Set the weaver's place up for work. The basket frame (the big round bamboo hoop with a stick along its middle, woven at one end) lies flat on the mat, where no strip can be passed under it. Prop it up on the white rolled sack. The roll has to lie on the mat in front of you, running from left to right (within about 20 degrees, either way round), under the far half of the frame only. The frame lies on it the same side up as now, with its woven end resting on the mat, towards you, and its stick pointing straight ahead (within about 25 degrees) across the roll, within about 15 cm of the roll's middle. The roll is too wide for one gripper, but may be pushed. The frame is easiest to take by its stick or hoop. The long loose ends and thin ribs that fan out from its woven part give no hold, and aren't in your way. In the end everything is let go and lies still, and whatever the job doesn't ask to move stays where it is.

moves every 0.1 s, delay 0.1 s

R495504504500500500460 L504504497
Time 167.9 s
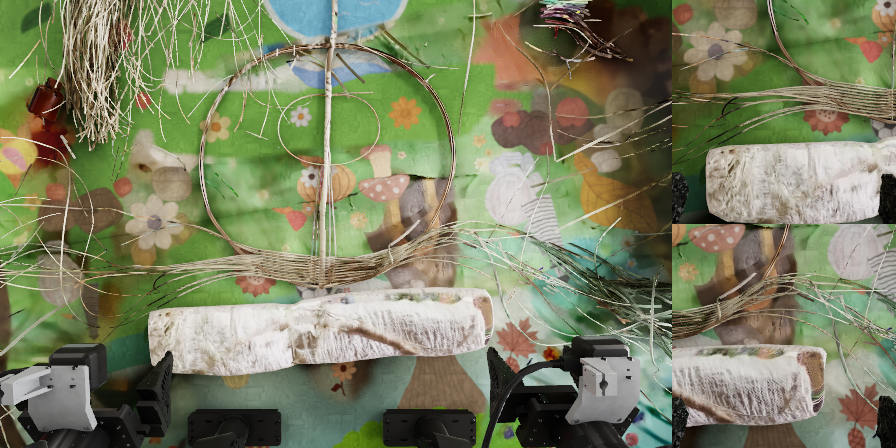C591 R560602209499589546600500501094 L434602207500588547600500500094

R491508509500500500460 L507508494
R481516519500501500475 L516515487499499500500
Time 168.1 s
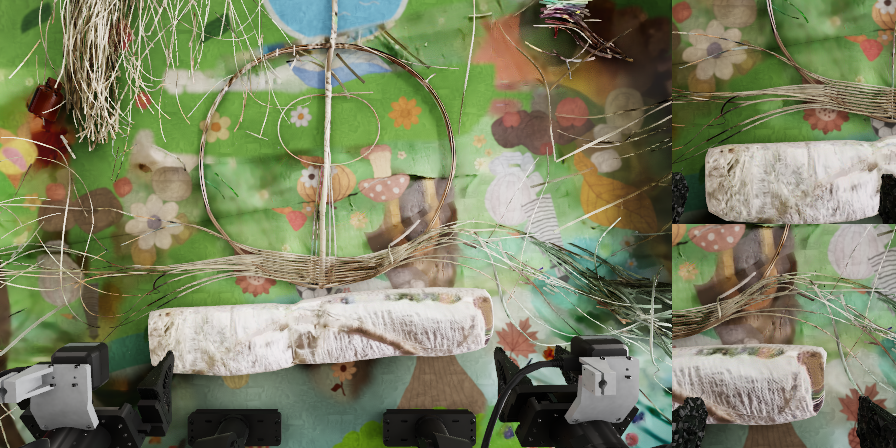C591 R559603209499589545600501502065 L434604207501589545600500499094

R472521529501502500495 L522515481
R464529541501504500500 L529520473502496501500
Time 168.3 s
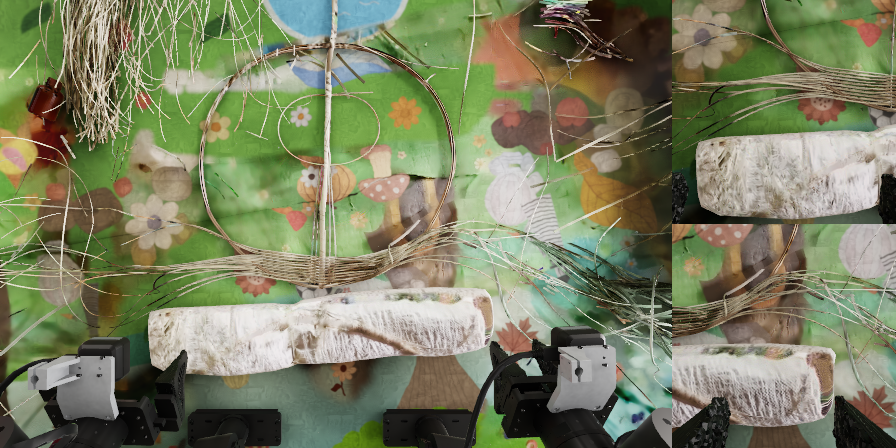C591 R555606211497590544600501504052 L437608205502591542600499497094

R460533549502506500500 L532525470503494501500
R459535554503508500500 L533530469502492500500
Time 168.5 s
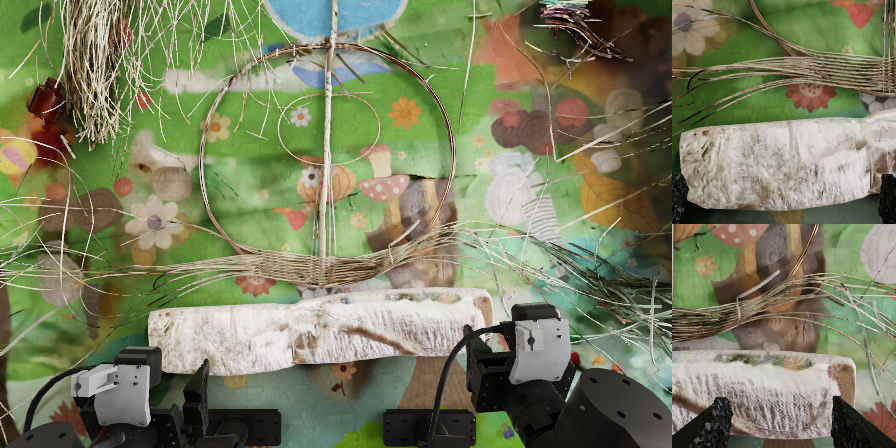C591 R548612215496591541600501506051 L444613199502591541600500495094

R458534556504509500500 L533532470502490500500
R458533557505509500500 L532532472502488500500
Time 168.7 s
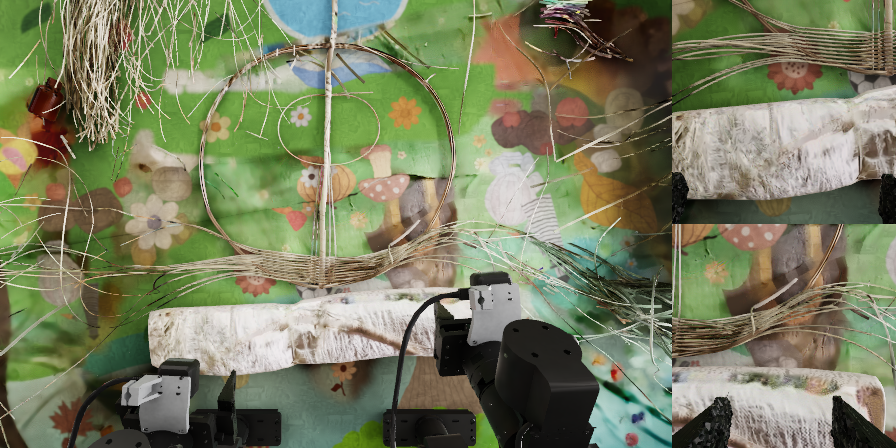C591 R540619222497592539600501506051 L451620193502592539600501494094

R456533557505508500500 L532533472502487499500
R455533556505508500500 L531534473502485499500
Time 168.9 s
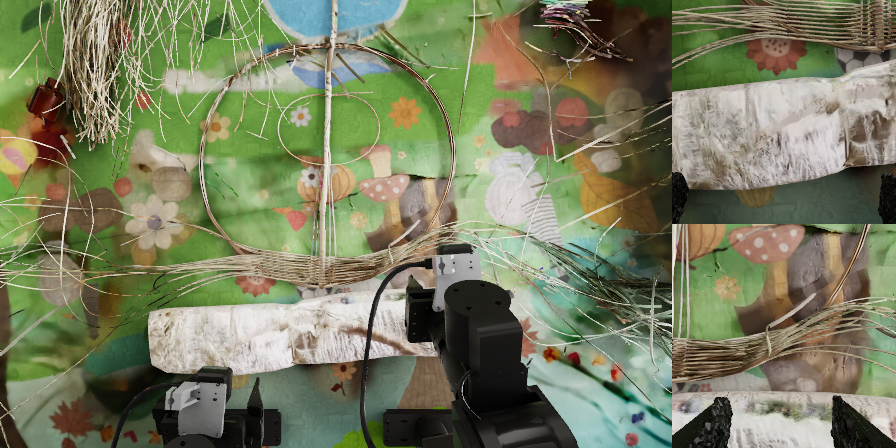C591 R532626230498592538600500505051 L458626187501593537600501493094

R454530557506508501500 L530534473503484498500
R453524560507508501500 L531534473503483498500
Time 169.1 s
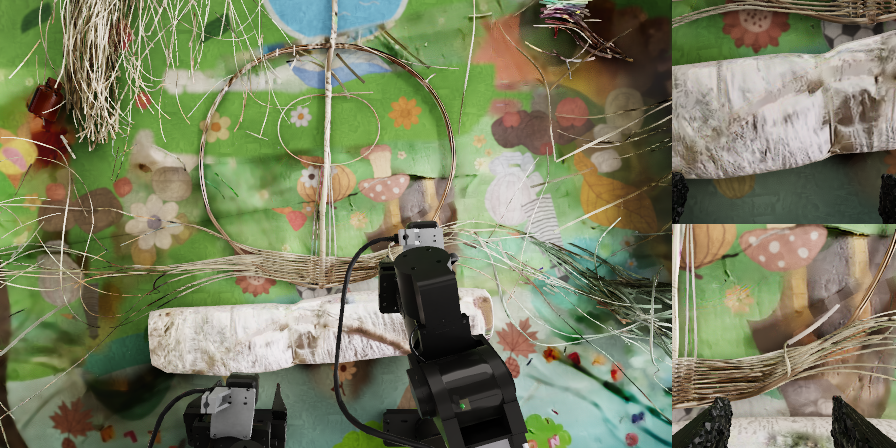C591 R525635236500593536600499504051 L465633181500594535600503493094

R452523560507507502500 L532535473503483497500
R451524559507506501500 L533535474502483497500
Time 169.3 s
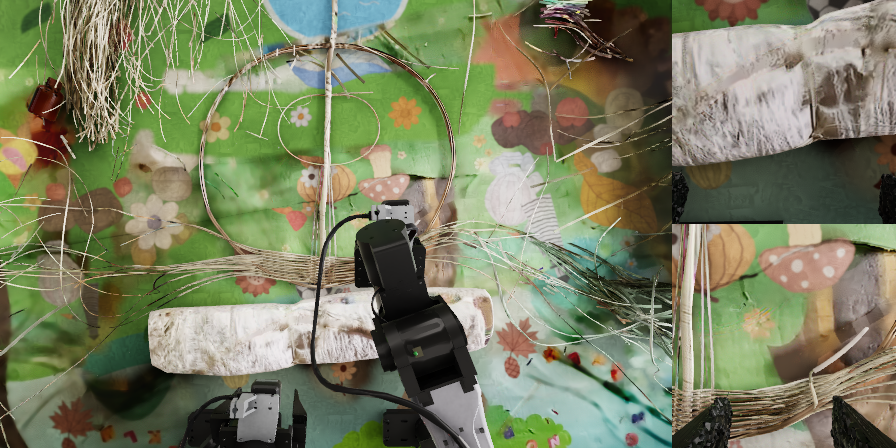C591 R517641244500593536600499502051 L471640175499594534600503494094

R451528555505506501500 L533536475502483498500
R456526549504506501500 L530533479502484498500
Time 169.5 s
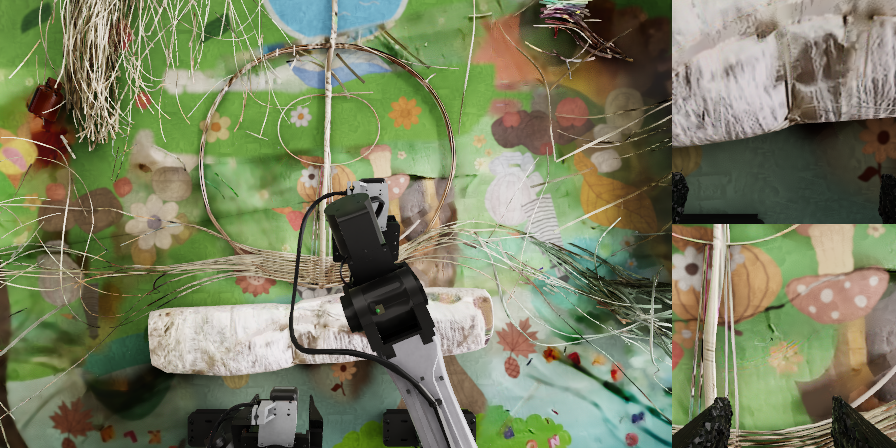C591 R508647253500593537600499501051 L477646169498594533600503497094

R461524543503506501500 L527528483502486497500
R473516530502505500500 L520519489503487496500
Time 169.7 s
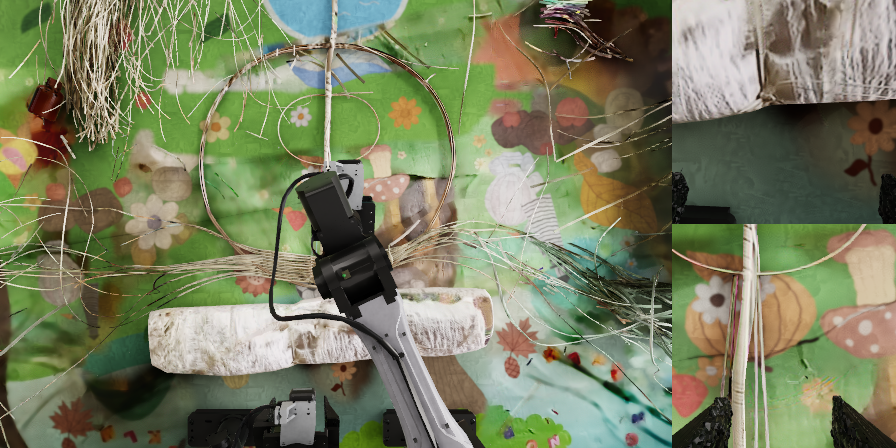C591 R500652261500592539600500501051 L483652165496595531600504501094

R483512519501505499500 L514513493503490497500
R493507506499504498500 L506507498503492499500
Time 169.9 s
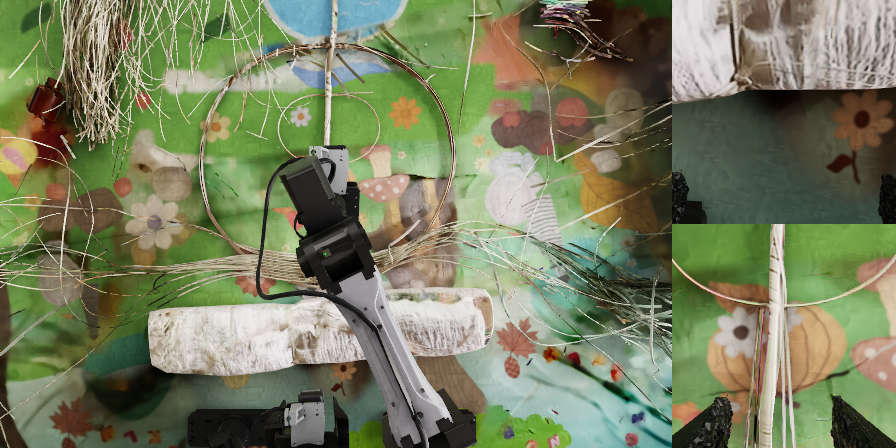C591 R495655267499591541600502499051 L487655163497595531600502505094

R499503501499503498500 L500503502503494500500
R501502498499503497500 L496500503503496501500
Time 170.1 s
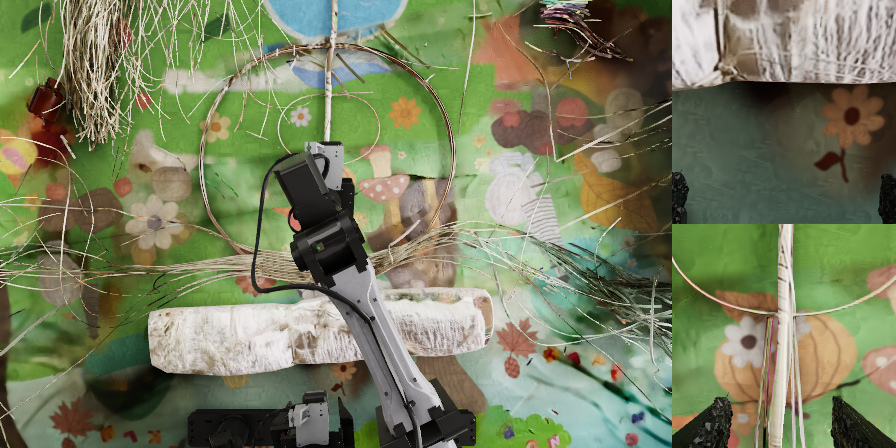C591 R494656268499591541600502498051 L489657162498595531600500508094

R502501498499502497500 L494500503503498502500
R501501498499502498500 L493500503503498503500
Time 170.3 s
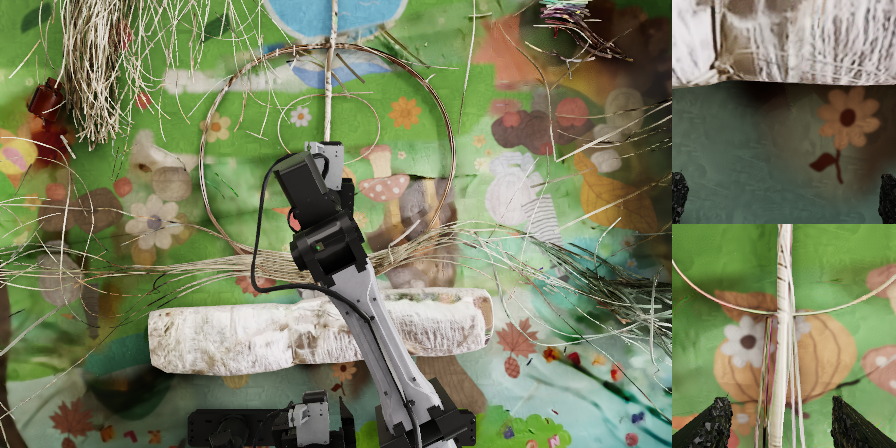C591 R494656268500591541600501498051 L489657162498595531599499510094

R501502499499502498500 L493500503503499503500
R500502499 L493500502502499503500
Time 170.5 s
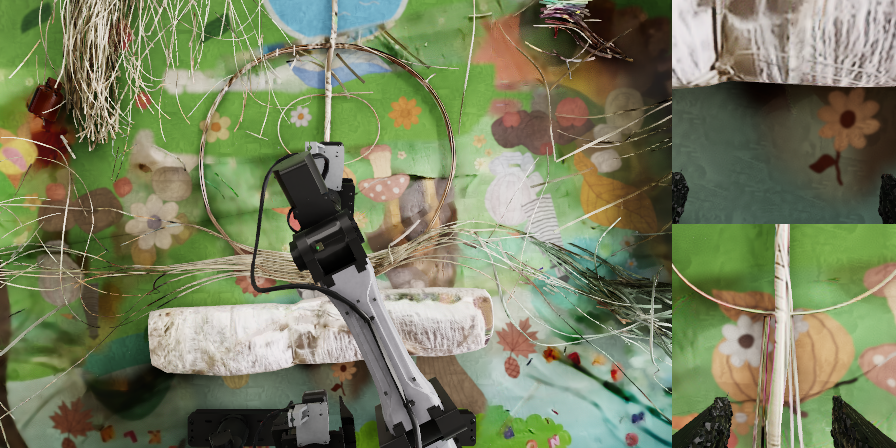C591 R494656268500591541600501497051 L489657162498595532599498511094

R500503499 L493500501501500503500
R501503498 L494500501
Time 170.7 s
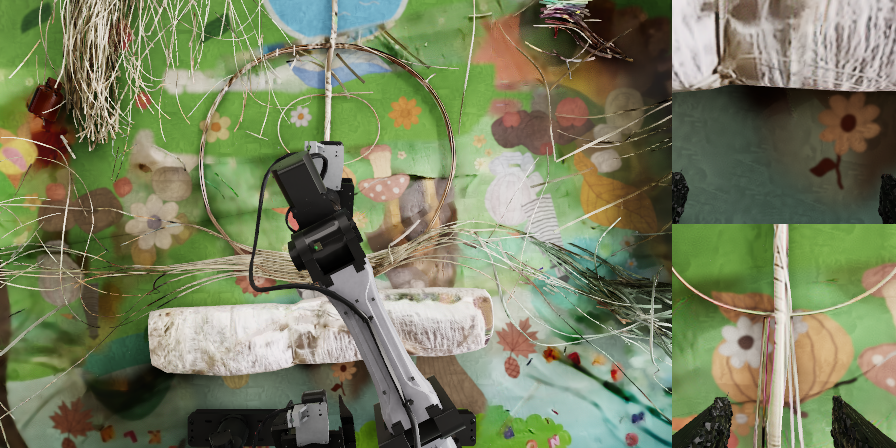C591 R494656268501591540600500497051 L489657162498594533599499511094

L495500500
L495500499
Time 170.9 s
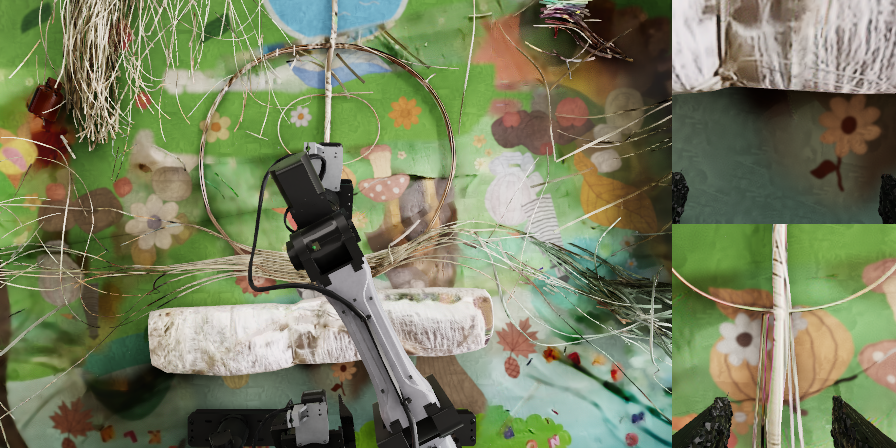C591 R494657268502592540600499496051 L489657163497594534599499511094

L495500499
L496500499
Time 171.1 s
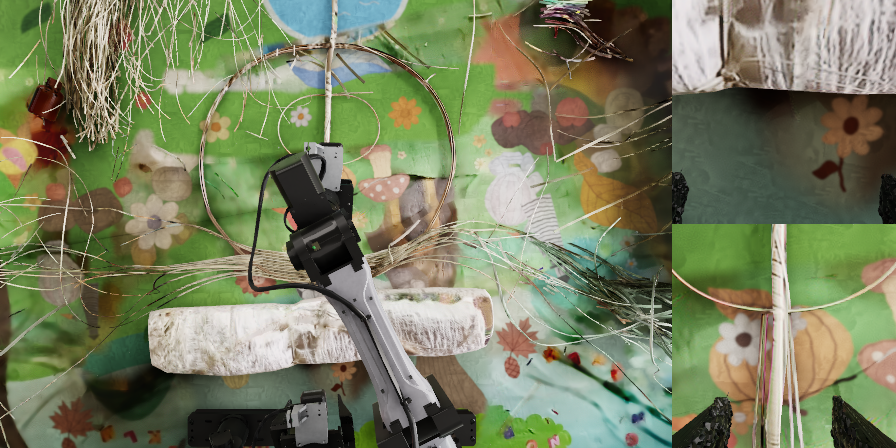C591 R494657268502592540600499496051 L488657163497594534599500511094

L498500500
hold
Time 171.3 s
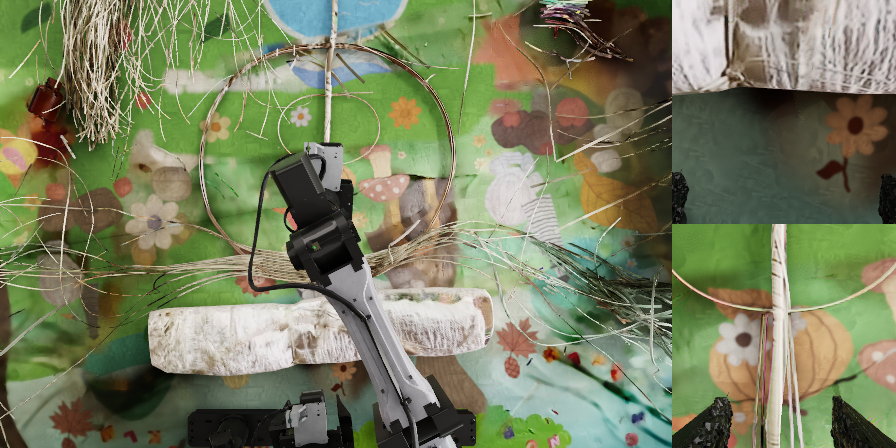C591 R494657268502592540600499496051 L487657163496594534599500511094

hold
hold
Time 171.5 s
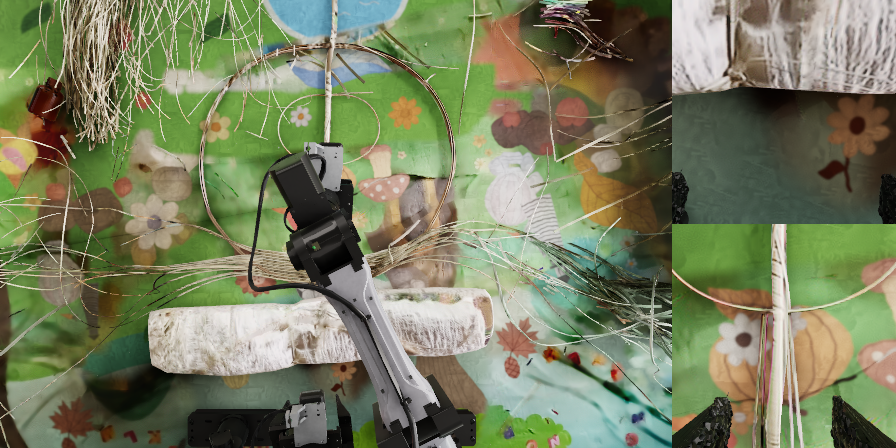C591 R494657268502592540600499496051 L487657163495594534599501511094

R500506500
R499512500
R498523501
R496529503
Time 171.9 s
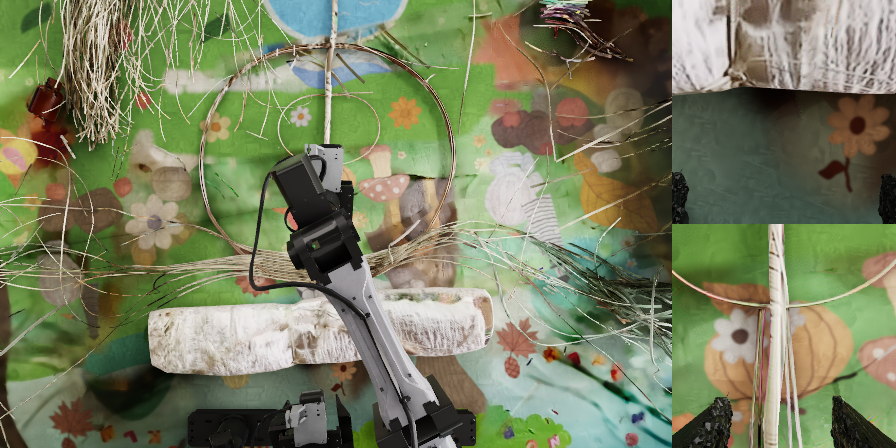C591 R494659267503592538600498496051 L487657163495594534599501511094

R494529505503499501500
R493527507504499502500
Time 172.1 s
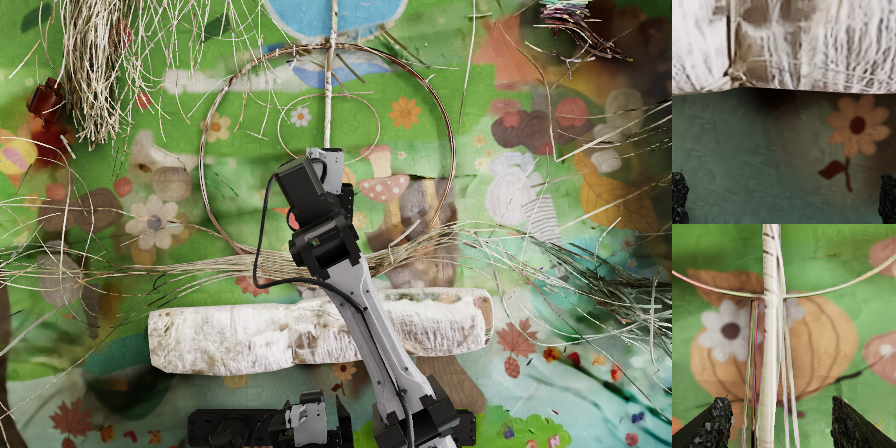C591 R495664266504593537600497496051 L487657163495594534599501511094

R492524508504499502500
R492523508504499502500
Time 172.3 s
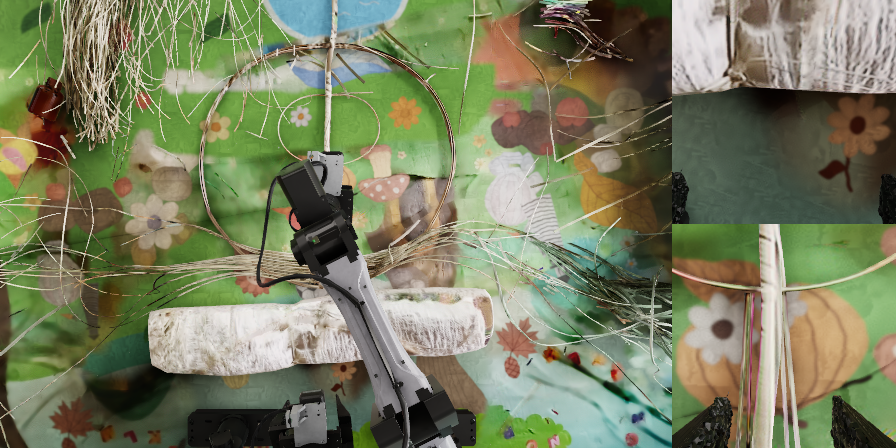C591 R495668266504593537600497496051 L487657163495594534599501511094

R493523507504499502500
R494524505503499502500
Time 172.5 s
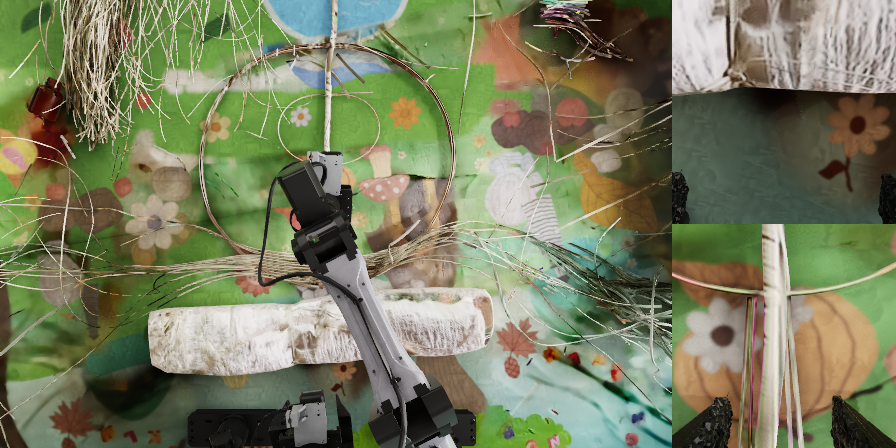C591 R495671266503592538600498496051 L487657163495594534599501511094

R495517504
R494510505
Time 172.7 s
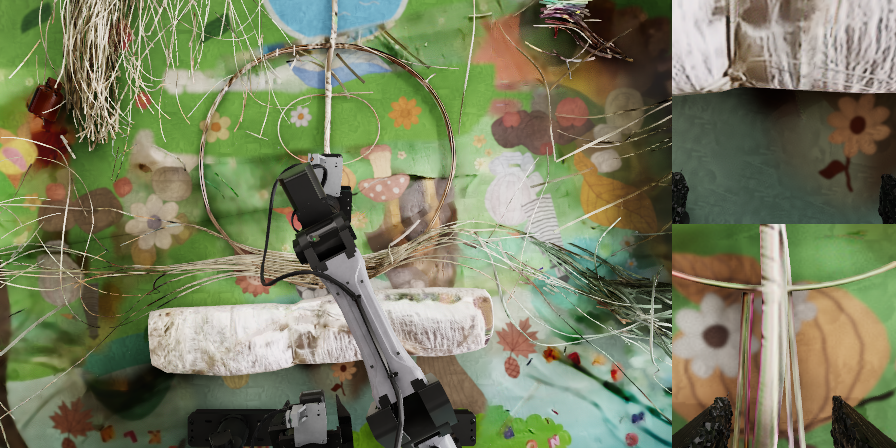C591 R495674266503592538600498496051 L487657163495594534599501510094

R495506505
R495505504
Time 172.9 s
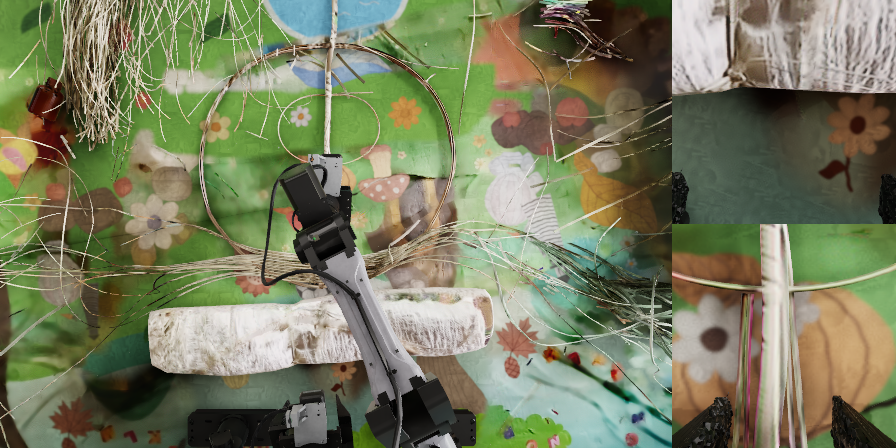C591 R494675267503592539600498496051 L487657163495594534599501510094

R496506503
R496506502
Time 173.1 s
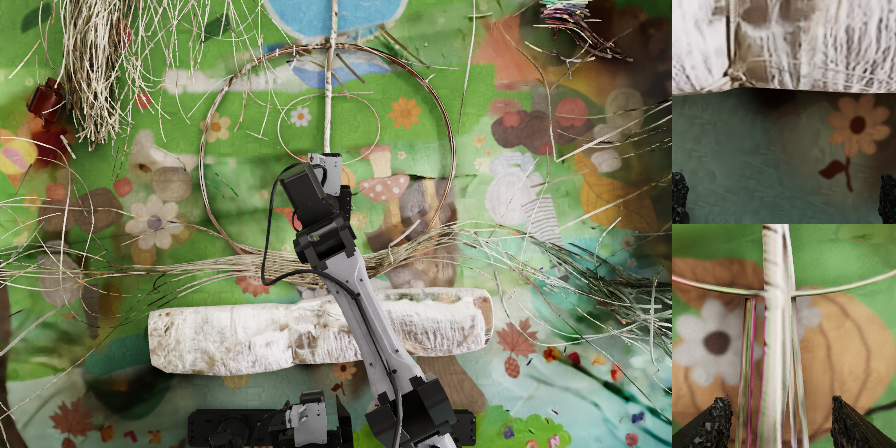C591 R494675267503592539600499496051 L487657163495594534599501510094

R496506501
R497506500
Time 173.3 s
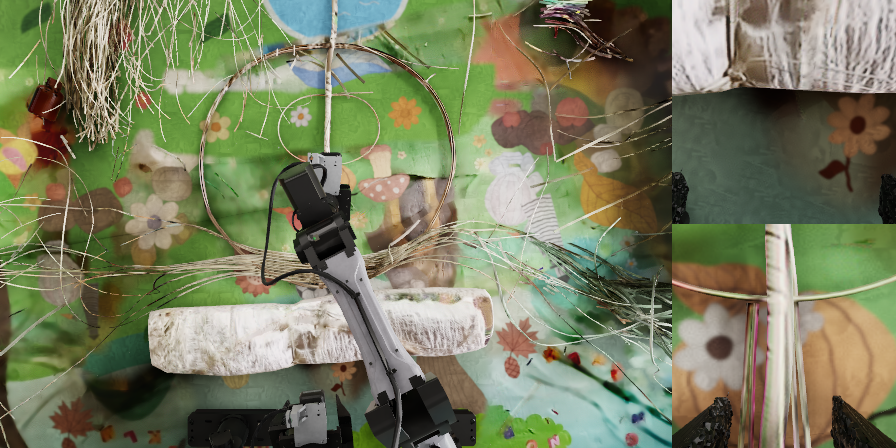C591 R494675268502592540600499496051 L487657163495594534599501510094

R498503499
hold
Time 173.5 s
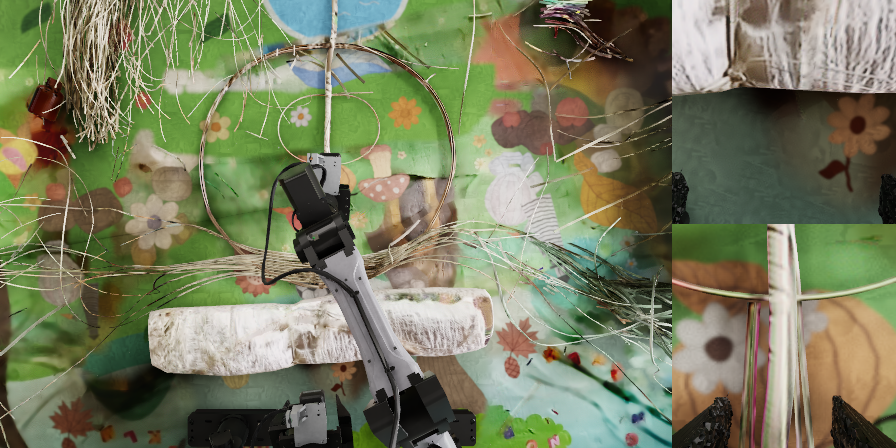C591 R494676268502592540600499496051 L487657163495594534599501510094

hold
R499498500
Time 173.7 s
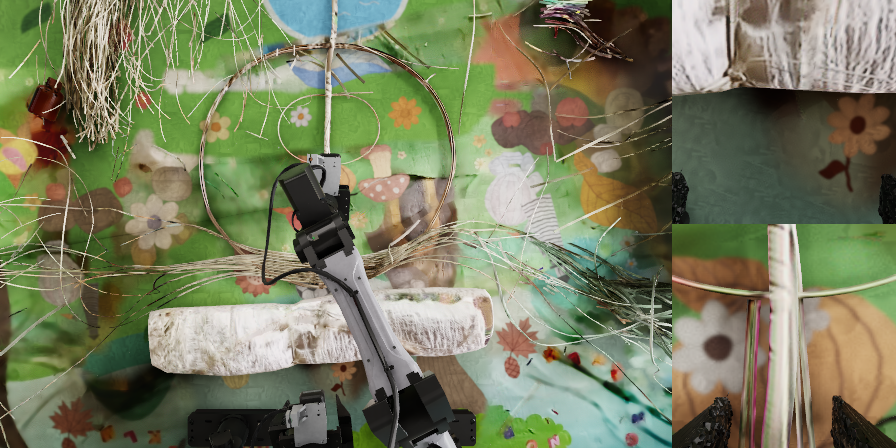C591 R494677267502592540600499497051 L487657163495594534599501510094

hold
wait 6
R500499500500500500460
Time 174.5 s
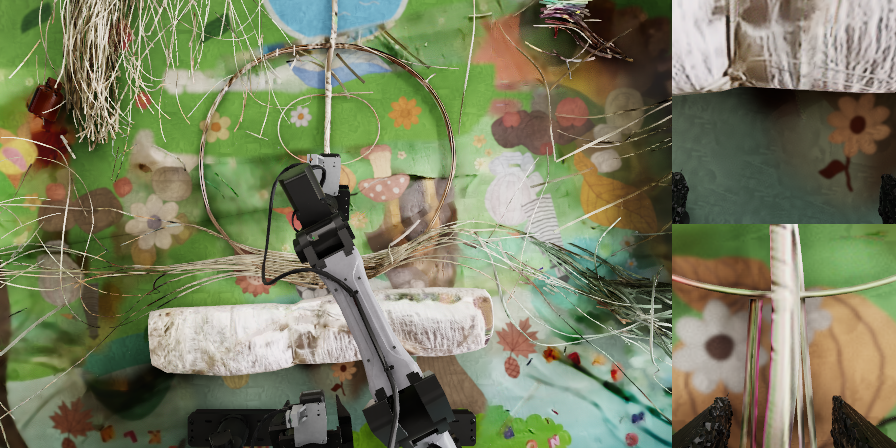C591 R493677267502592540600499497051 L487657162495594534599501510094

R500499500500500500460
R500499500500500500469
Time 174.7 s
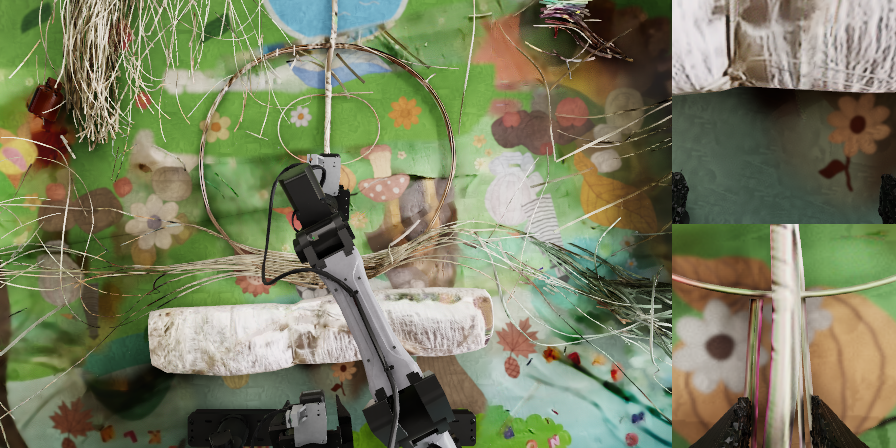C591 R493677267502592540600500497023 L487657162495594534599501510094

R500498500500500500486
R500499500500500499488
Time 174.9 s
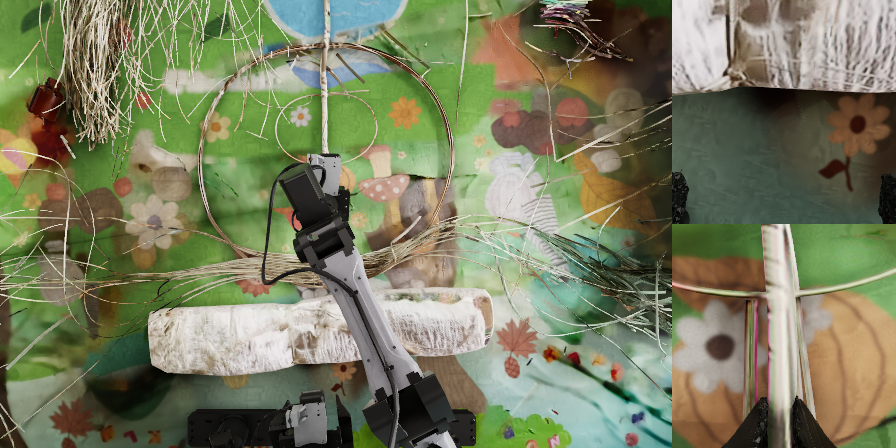C591 R493677267502592540600500496013 L487657162495594533599501510094

R500499500500500500488
R500499500500500500488
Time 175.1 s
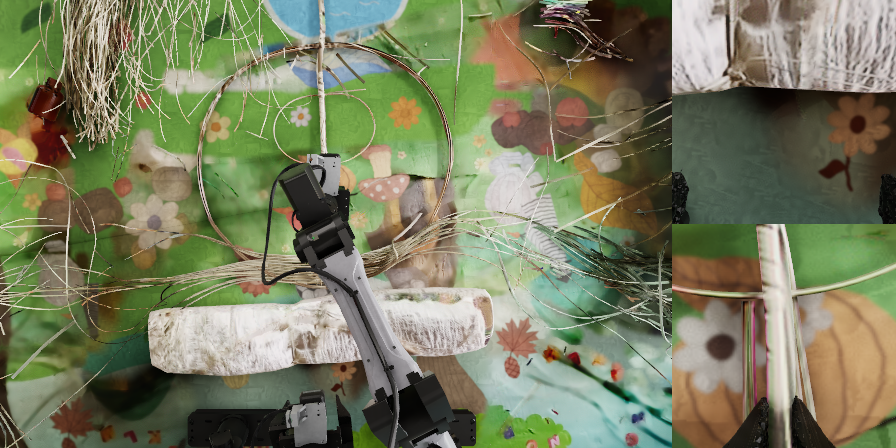C591 R493677267502592540600500497012 L487657162495594533599501510094

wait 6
R500491500
R500483500
R504467500
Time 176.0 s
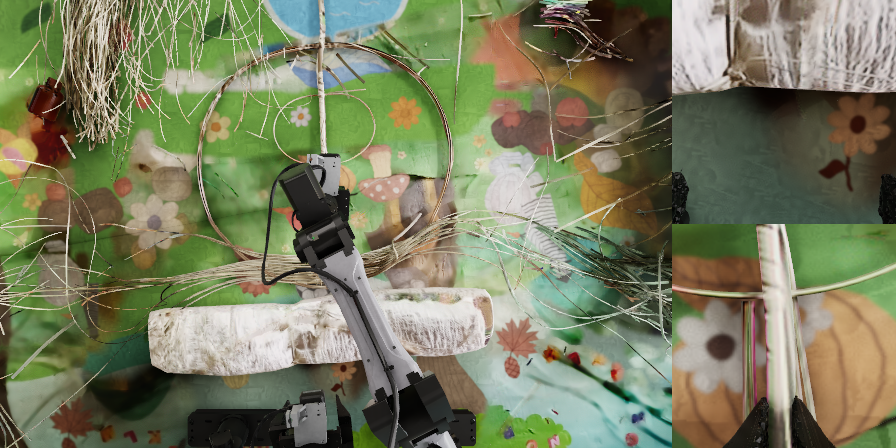C591 R493676267502592540600500497012 L487657162495594533599501510094

R507452500501500500490
R519437499504500500490
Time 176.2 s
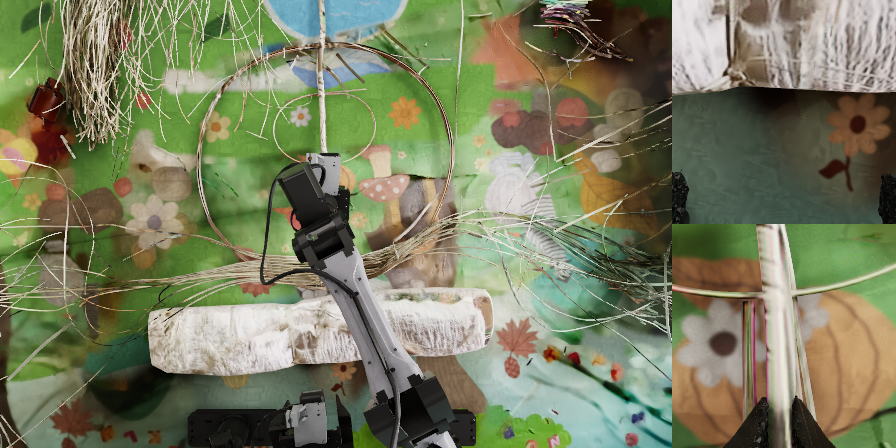C591 R493674267502592539600499497012 L487657162495594533599501510094

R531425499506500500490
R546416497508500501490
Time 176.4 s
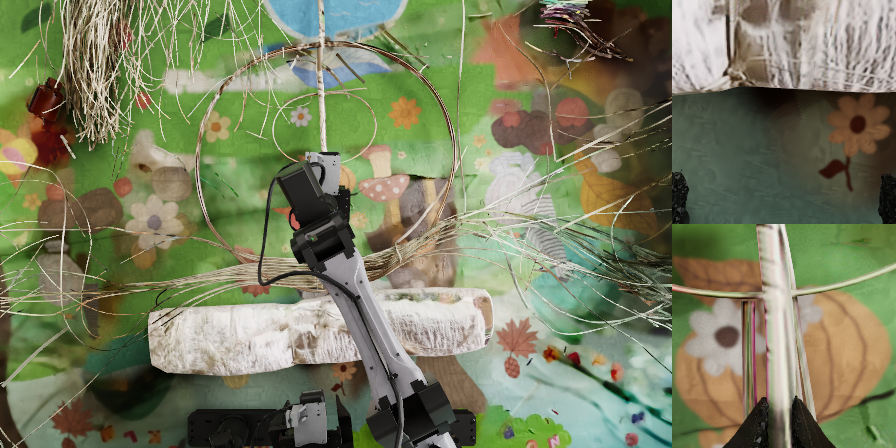C591 R494670266503593538600498498012 L487657162495594533599501510094

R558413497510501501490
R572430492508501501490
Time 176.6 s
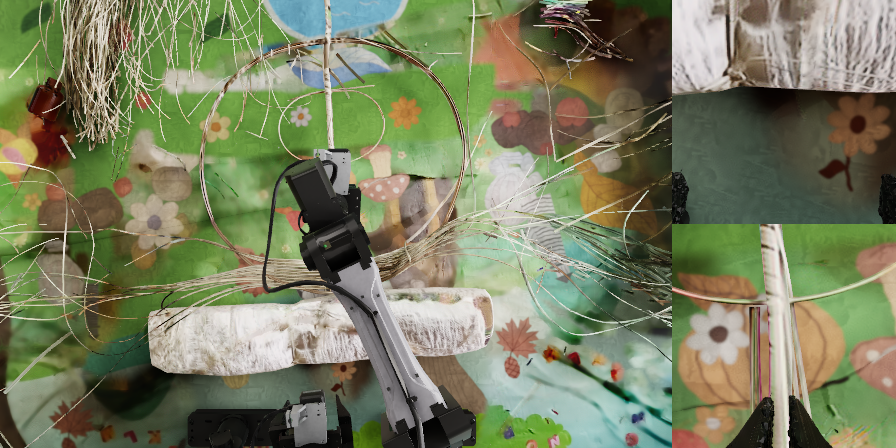C591 R500659267502591541600499497005 L487657162495594533599501510094

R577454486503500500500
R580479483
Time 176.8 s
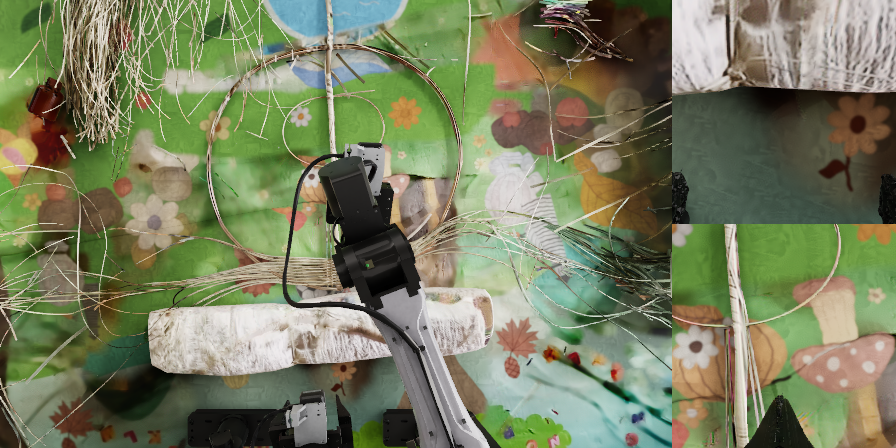C591 R512647267503589546600500495000 L487657162495594533599501510094

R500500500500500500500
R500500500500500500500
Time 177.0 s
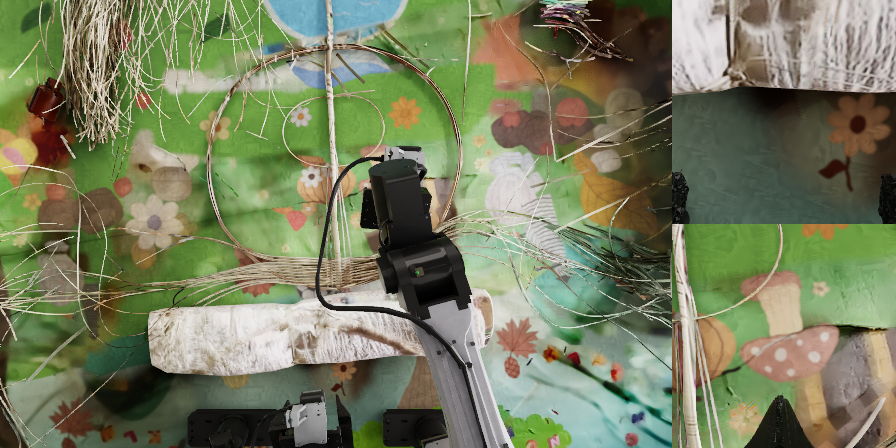C591 R525645265505590544600499492000 L487657162495594533599501510094

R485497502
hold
